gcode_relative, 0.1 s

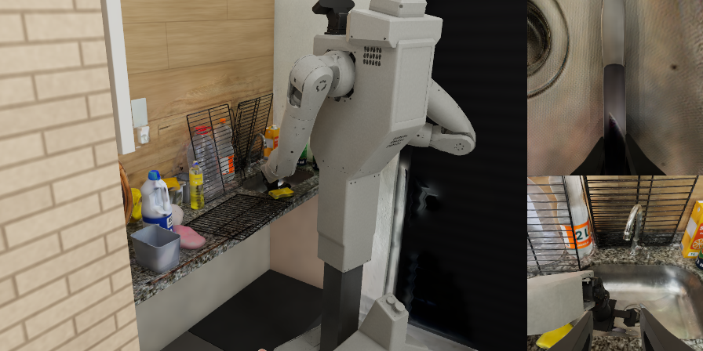R 387 -164 300, 90 31 -32, 33 -94 0, 34. L 562 -79 -124, 4 -23 -97, -100 -6 -3, 14. Base. Camera -1162 1259 850, 76 -55 -34, -59 -81 0

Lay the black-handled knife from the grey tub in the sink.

T1 G91 G1 X0.0 Y0.0 Z0.0 A0.0 B0.0 C0.0 S35.3
T2 G91 G1 X-1.5 Y-4.4 Z0.9 A0.0 B0.0 C-0.8 S34.7
